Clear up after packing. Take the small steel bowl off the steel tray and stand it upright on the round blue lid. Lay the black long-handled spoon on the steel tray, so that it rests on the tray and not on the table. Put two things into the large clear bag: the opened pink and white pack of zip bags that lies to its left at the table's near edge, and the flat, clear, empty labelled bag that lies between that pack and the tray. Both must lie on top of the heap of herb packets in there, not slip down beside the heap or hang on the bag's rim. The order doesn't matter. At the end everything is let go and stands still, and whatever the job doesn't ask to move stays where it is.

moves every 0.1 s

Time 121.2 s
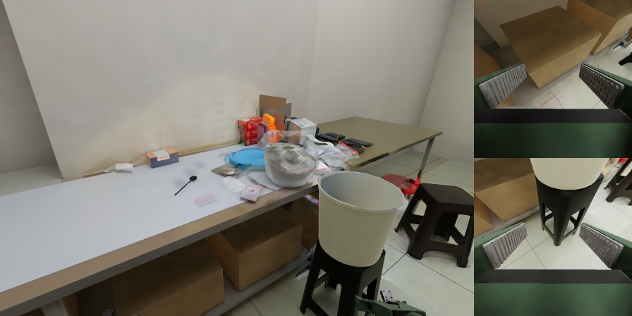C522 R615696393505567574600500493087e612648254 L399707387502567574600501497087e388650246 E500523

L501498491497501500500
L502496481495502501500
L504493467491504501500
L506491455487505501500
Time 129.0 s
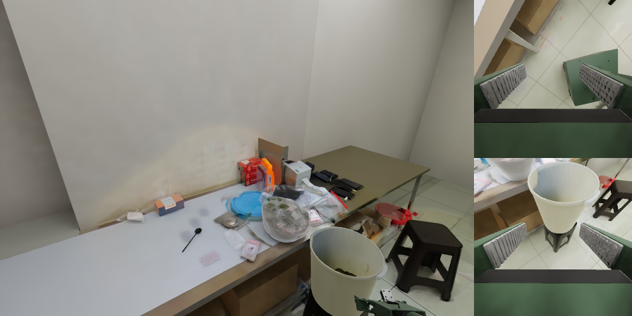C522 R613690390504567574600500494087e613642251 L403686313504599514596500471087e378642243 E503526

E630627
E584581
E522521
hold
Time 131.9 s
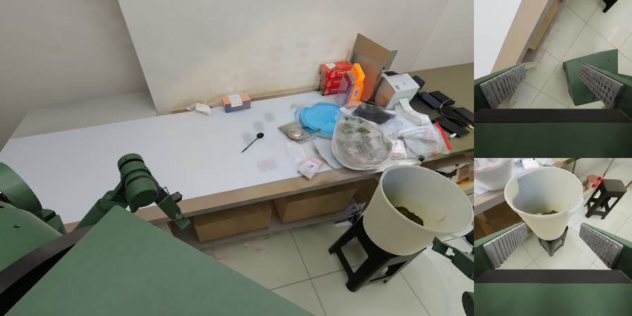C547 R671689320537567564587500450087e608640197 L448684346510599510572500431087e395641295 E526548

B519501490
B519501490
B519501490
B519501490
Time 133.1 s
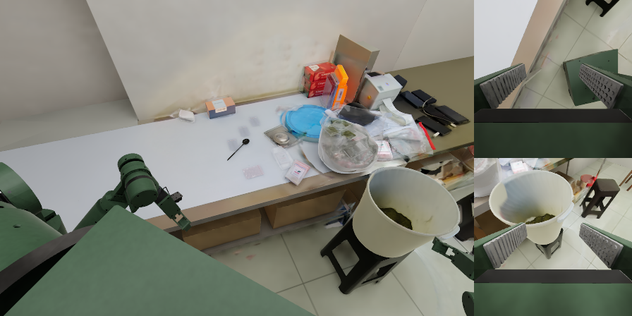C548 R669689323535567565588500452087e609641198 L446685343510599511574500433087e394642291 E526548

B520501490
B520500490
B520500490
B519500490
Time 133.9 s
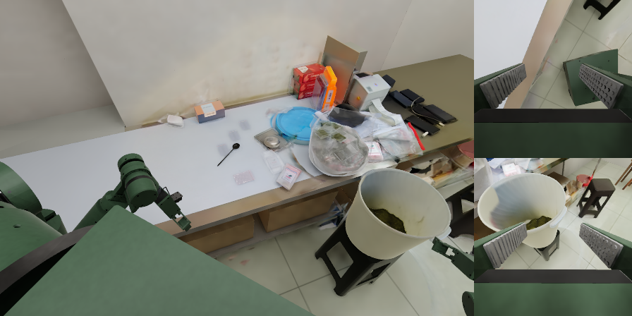C547 R668694324536567564587500451087e606645200 L445689347510599510573500432087e392646296 E526548

B519500490
B519500490
B519500490
B519501490
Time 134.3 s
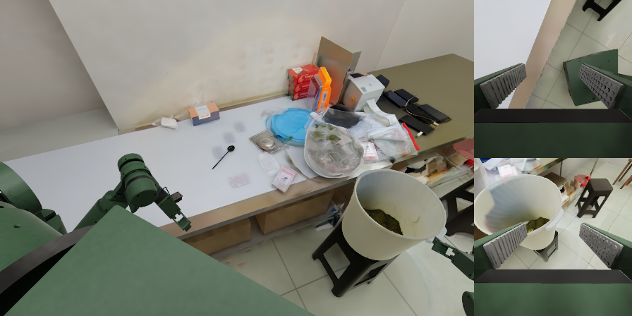C548 R668689320537567564586500450087e605640197 L445684346510599510572500431087e392641296 E526548

B520501491
B520501491
B520501490
B519500490
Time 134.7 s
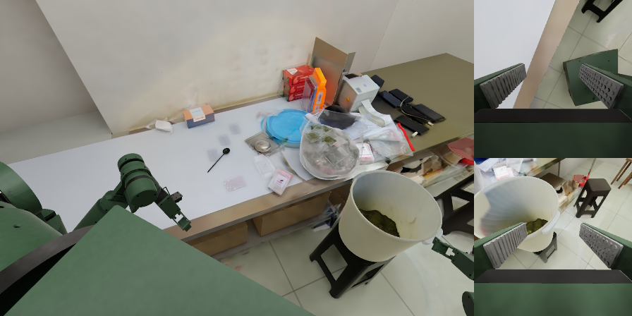C547 R671688324536567565587500451087e609639199 L447683346510599511573500432087e395640294 E526548

B519500490
B519500490
B519501490
B519501490
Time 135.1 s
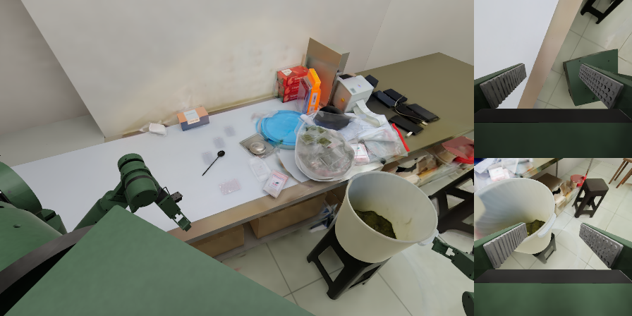C547 R669687325536567564587500451087e608638200 L446682347510599511573500432087e394639295 E526548

B519501490
B519501490
B519501490
B520501490
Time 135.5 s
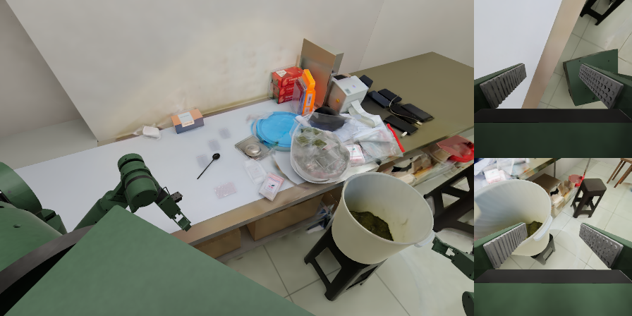C547 R667688325536567565588500452087e607639200 L444683346510599511574500432087e392640294 E526548

B520500490
B520500490
B519500490
B519501490
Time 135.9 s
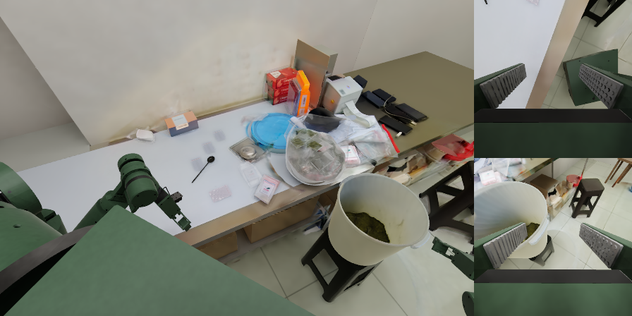C548 R671692320537567564587500450087e608643196 L448688345510599510572500431087e395644294 E526548

B519501490
B519501490
B519501490
B519501490
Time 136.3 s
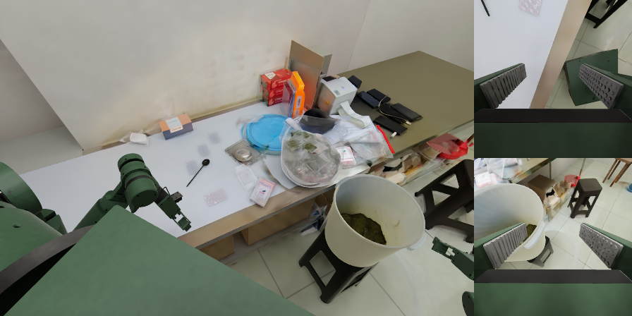C547 R672688326536567565587500451087e610640201 L448684348510599511573500432087e396641296 E526548

B519501490
B520501490
B520500490
B520500490
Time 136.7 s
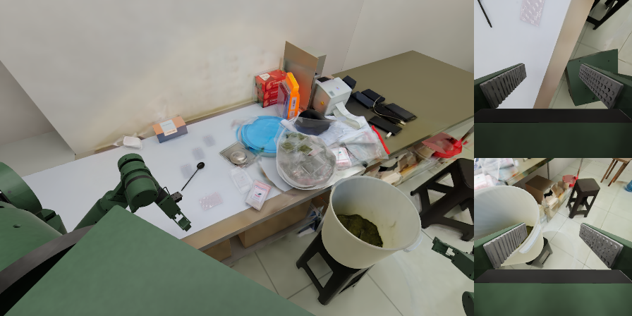C547 R669689323536567564587500451087e607641199 L446685346510599511573500432087e393642295 E526548

B519500490
B519501490
B519501490
B519501490
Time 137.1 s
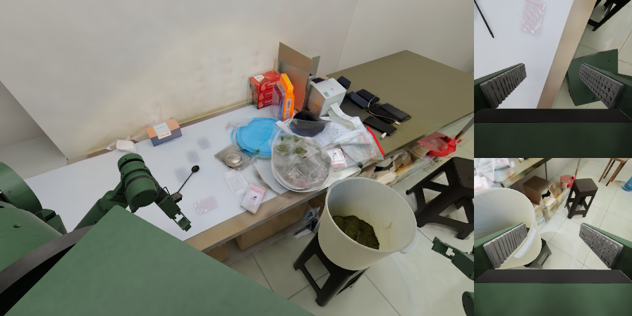C547 R668689322537567564587500450087e605640198 L445684347510599510573500431087e392641296 E526548

B519501490
B519501490
B519501490
B520501490
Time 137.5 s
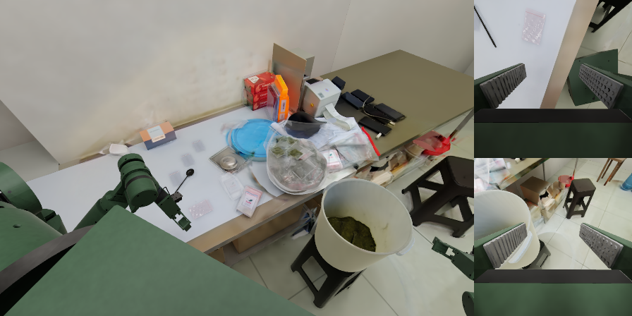C548 R666691323536567564587500451087e604642199 L443687347510599510573500432087e390643295 E526548

B520501490
B520501490
B520501490
B519500490
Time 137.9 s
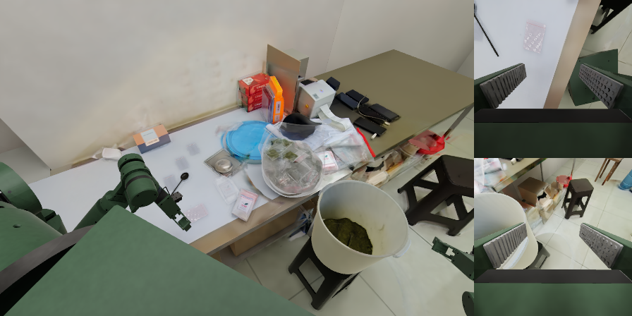C547 R668690319537567564587500450087e605642195 L445686344510599510573500431087e392642293 E526548

B519500490
B519500490
B519501490
B519501490
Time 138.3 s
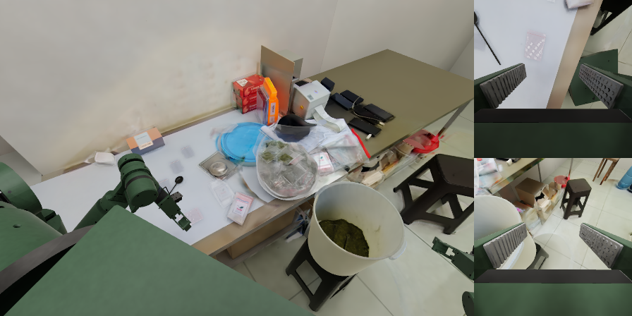C548 R672687321537567564587500450087e609638197 L449682346510599510572500431087e396639295 E526548

B519501490
B519501490
B520501490
B520501490
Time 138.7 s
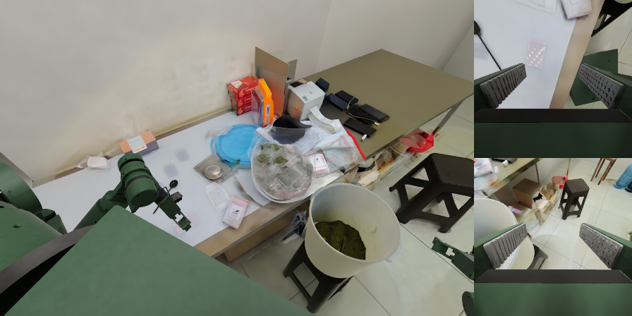C548 R670688327536567565587500451087e609639202 L447684348510599511573500432087e395640297 E526548

B520501491
B519501490
B519501490
B519501490
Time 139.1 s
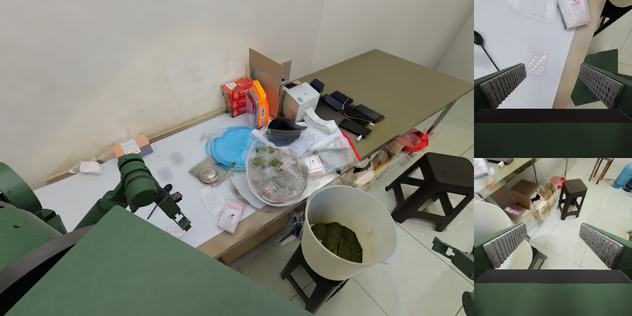C547 R668686323536567564587500451087e606638199 L445682346510599510573500432087e392638295 E526548

B519501490
B519501490
B520501490
B520501490
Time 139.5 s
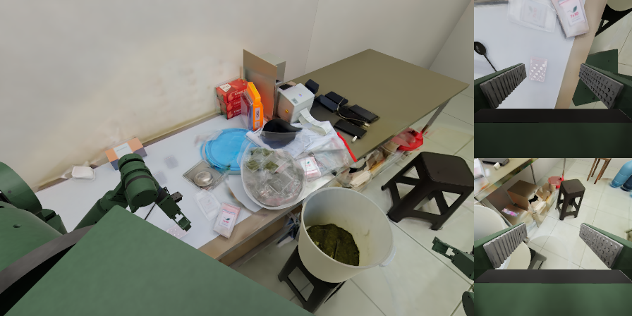C547 R668689322536567564587500450087e606641197 L445685346510599510573500431087e392642295 E526548

B520501490
B519501490
B519501490
B519501490
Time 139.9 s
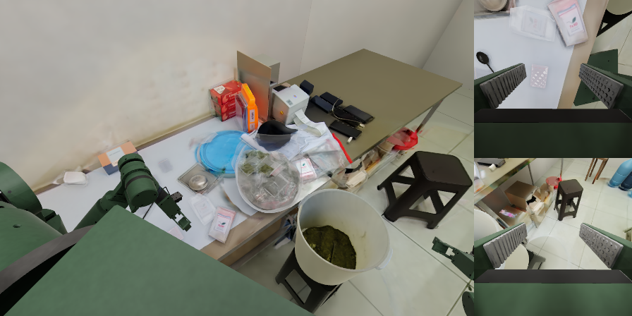C547 R666693319536567564587500451087e604644194 L442688342510599510573500432087e390645290 E526548

B519501490
B520501490
B520500490
B520500490
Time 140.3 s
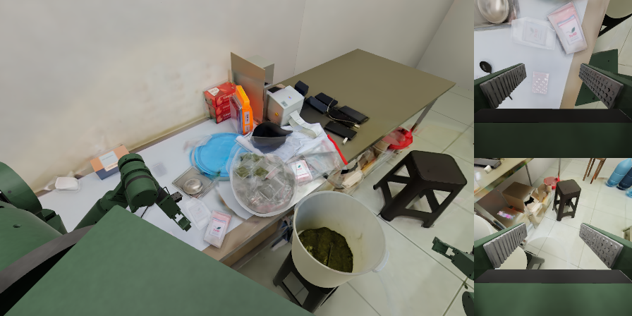C547 R669689322536567564587500451087e607640197 L445684345510599510573500432087e393641293 E526548

B519501490
B519501490
B519501490
B519501490
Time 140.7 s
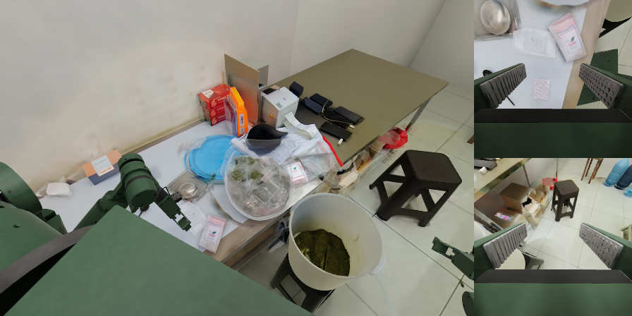C547 R669689322536567564587500451087e607640198 L445684345510599510573500432087e393641294 E526548

B519501490
B519501490
B519501490
B520501490
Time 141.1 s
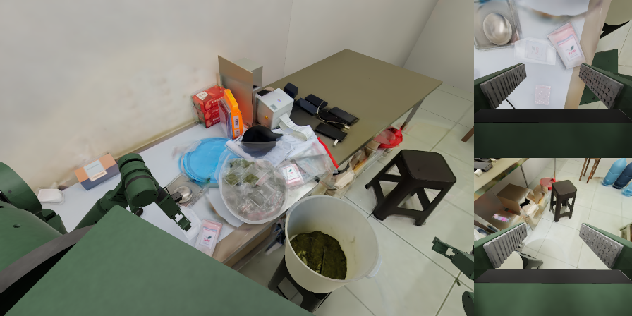C547 R669688325536567564587500451087e607639201 L445683348510599511573500432087e393640296 E526548

B520501490
B515501493
B510500496
hold
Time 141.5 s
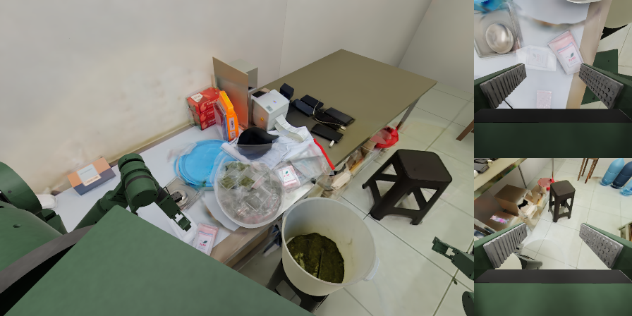C547 R668691324536567564587500451087e606642200 L445686347510599511573500432087e392643295 E526548

hold
hold
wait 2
L504507499500496501500
L508514497499492501500
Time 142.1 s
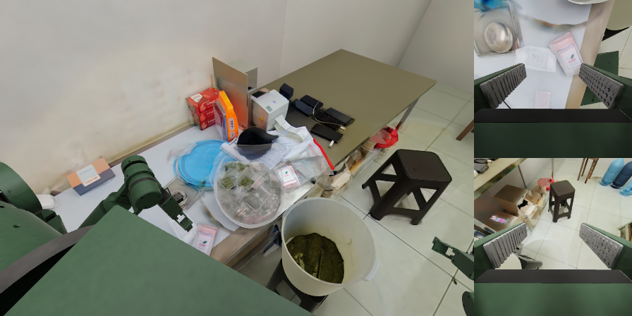C547 R668691324536567564587500451087e606642200 L446688347508599511576501435087e394644294 E526548

L512522495498488500500
L516529494498483501500
L520536492498480501500
L523540491498478501500
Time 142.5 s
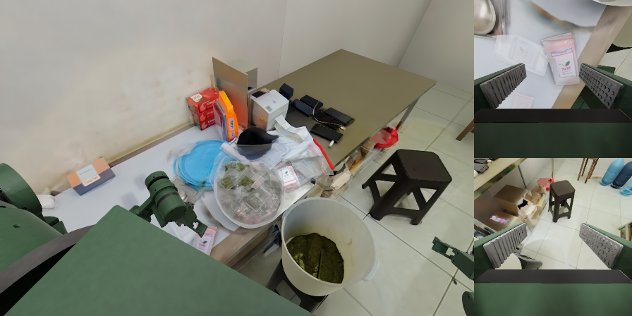C547 R668691324536567564587500451087e606642200 L453703344504599510591500459087e401645286 E526548

L519535491498481501500
L516528493498484501500
L510520495498489501500
L507512497499494500500
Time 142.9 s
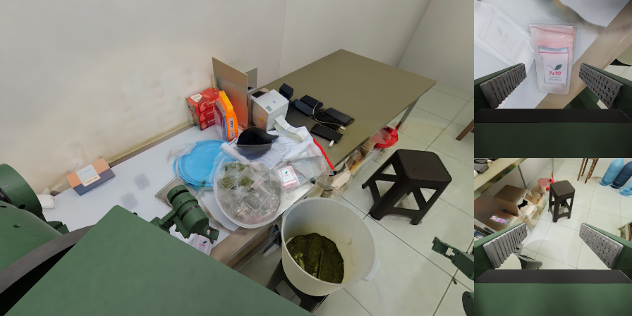C547 R668691324536567564587500451087e606642200 L459714342501600508598501479087e409646280 E526548

L503505499500497500500
L501501499e505499496
Le504499497
hold
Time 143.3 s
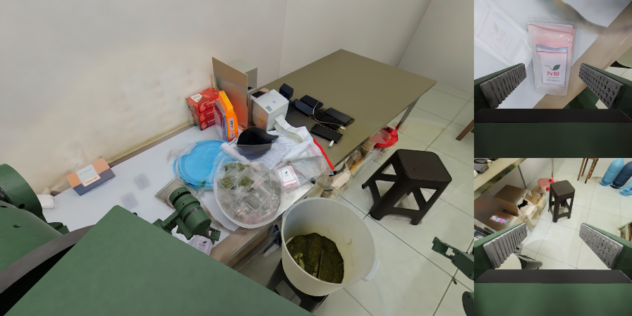C547 R668691324536567564587500451087e606642200 L460715341501600509598501481087e411646279 E526548

hold
hold
L499508500
L499518500
L499518499
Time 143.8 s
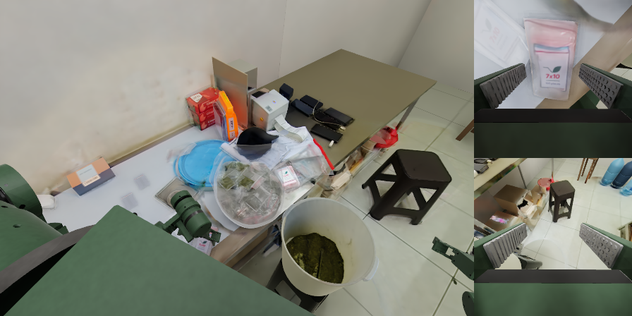C547 R668691324536567564587500451087e606642200 L460720341501600509598500481087e410645278 E526548

L499516499
L499512499
L499508499
L500504500500500500494
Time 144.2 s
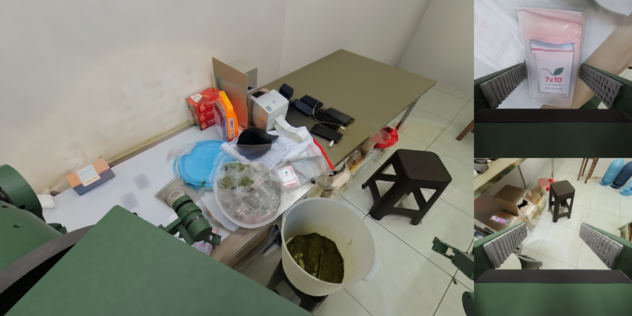C547 R668691324536567564587500451087e606642200 L460724341501600509598501481086e409645278 E526548

L500500500500500500494
L500499500500500500487
L499500500500500500487
L499500500500500500487
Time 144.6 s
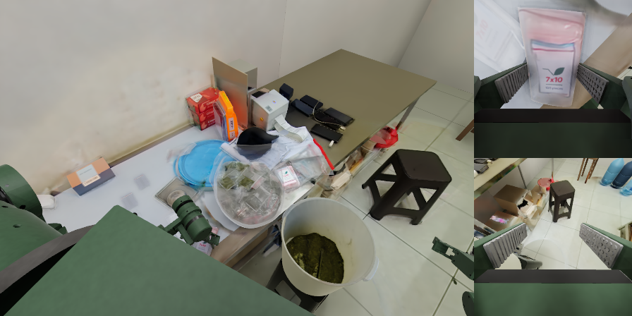C547 R668691324536567564587500451087e606642200 L460724341501600509598500481076e409645278 E526548

L500500500500500500487
L500500500500500500494
L500499500500500500494
L500499500500500500494
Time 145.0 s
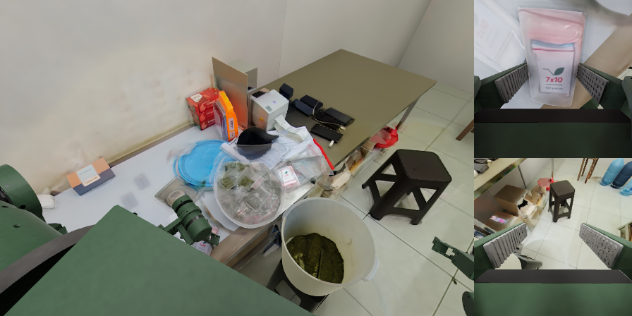C547 R668691324536567564587500451087e606642200 L459724341501600509598501481076e409645278 E526548

L500500500500500500504
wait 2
L500489500
L500479500
L501468501
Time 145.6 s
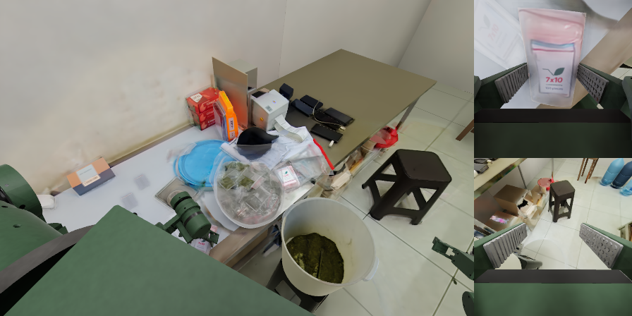C547 R668691324536567564587500451087e606642200 L459718341501600508598501481076e410645279 E526548

L501459501
L503448502
L504440503
L505437504
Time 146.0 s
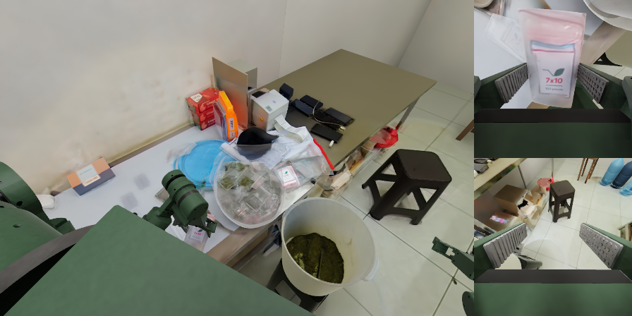C547 R668691324536567564587500451087e606642200 L459694341500600508598501481076e419645285 E526548

L506436505
L510438510
L514438514
L524449526501504499500
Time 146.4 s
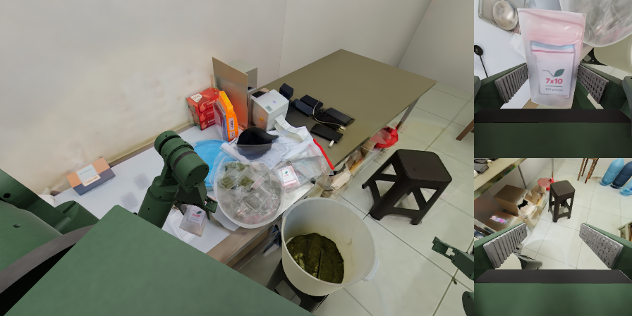C547 R668691324536567564587500451087e606642200 L464668346501600508598501480076e436639301 E526548

L534461538501509499500e542471542
L539478544501511499500e531472536
L543492547500512499500
L540499547500513500500
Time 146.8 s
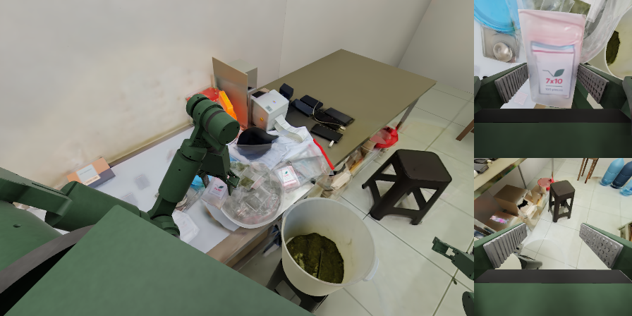C547 R668691324536567564587500451087e606642200 L482661364503600508593500462076e449628317 E526548

L540501548501512500500
L540501548500512501500
L541501548500512500500
L534510540500510500500
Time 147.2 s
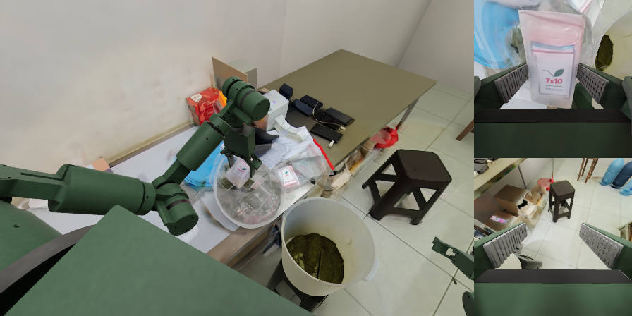C547 R668691324536567564587500451087e606642200 L501663384505600507584500445076e453616330 E526548

L526520531500508500500
L513528517500504500500
L501533504
L499526499
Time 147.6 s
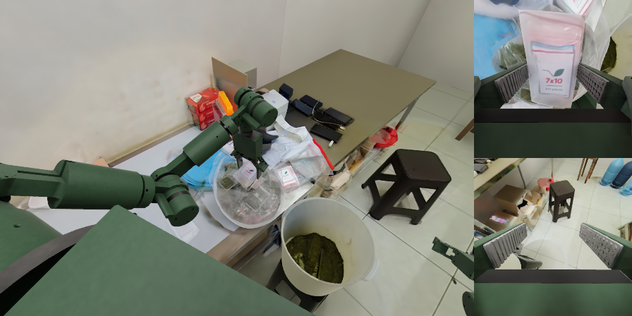C547 R668691324536567564587500451087e606642200 L507675390505600507581500441076e453613334 E526548

L499516499
L500511500
L499510500
L499506500
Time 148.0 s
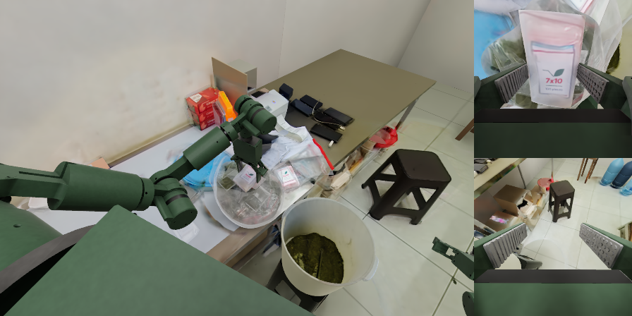C547 R668691324536567564587500451087e606642200 L507680390505600507581500441076e452615333 E526548

hold
hold
hold
L500499500500500500514
L500499500500500500509
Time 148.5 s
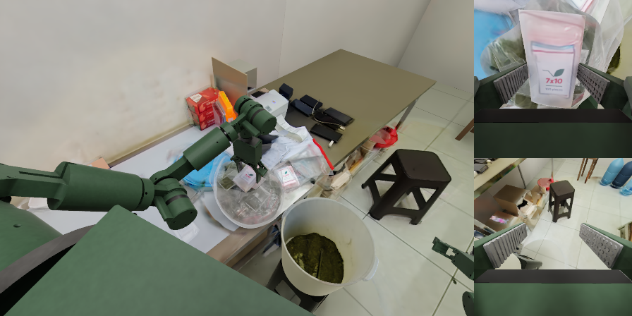C547 R668691324536567564587500451087e606642200 L506680390505600507581500441079e452615333 E526548

L500500500500500500508
hold
hold
hold
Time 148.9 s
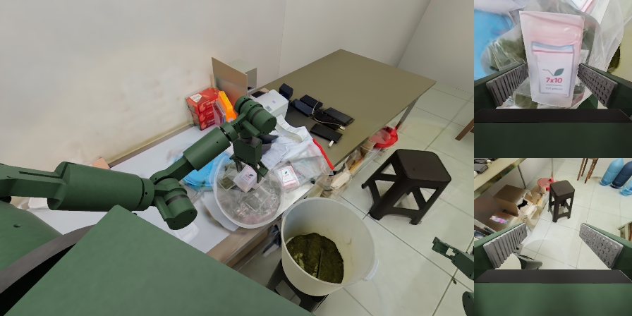C547 R668691324536567564587500451087e606642200 L506680390505600507581500441083e452615333 E526548

hold
hold
hold
hold
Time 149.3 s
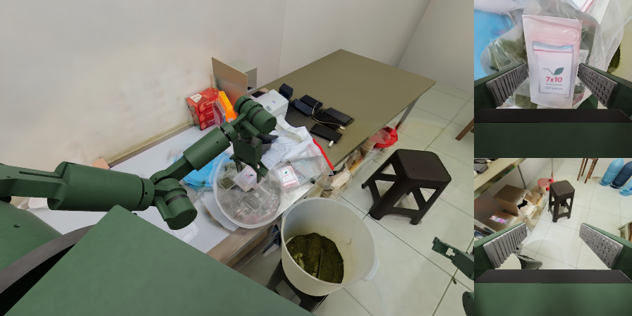C547 R668691324536567564587500451087e606642200 L506680390505600507581500441083e452615333 E526548

hold
hold
hold
hold
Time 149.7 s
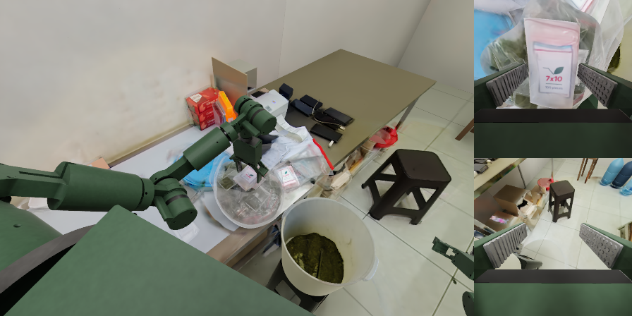C547 R668691324536567564587500451087e606642200 L506680390505600507581500441083e452615333 E526548

hold
L500490500
L500481500
L499475500
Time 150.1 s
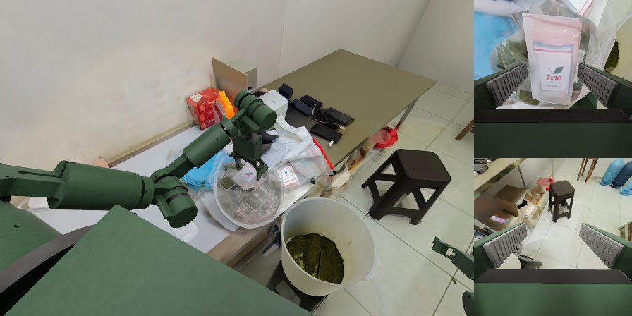C547 R668691324536567564587500451087e606642200 L506675390505600507581500441083e453614333 E526548

L497471499
L486466494500496500494
L476463489500493500494
L462480482500487499495
